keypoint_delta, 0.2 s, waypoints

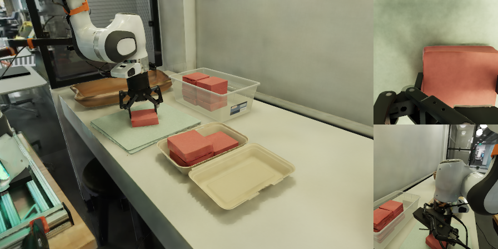R -176 381 844, 1 100 4, 97 -2 24, 88. Camera 409, -2 45 89, 100 5 0

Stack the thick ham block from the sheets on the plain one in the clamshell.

R504502499497499492498503489
